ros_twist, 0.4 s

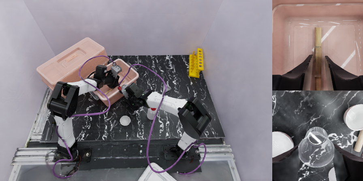R 261 -28 63, 34 37 -86, 73 -68 0, 55. L 466 78 43, 54 -60 -59, -75 -67 0, 24. Camera -153 -28 897, 54 -3 -84, -2 -100 2

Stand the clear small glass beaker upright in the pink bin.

right_twist: {linear: {x: 0.065, y: 0.008, z: 0.190}, angular: {x: 0.06, y: -0.02, z: -0.02}}
right_gripper: {position: 0.044}
left_twist: {linear: {x: -0.120, y: 0.010, z: 0.199}, angular: {x: -0.11, y: -0.11, z: 0.43}}
left_gripper: {position: 0.023}
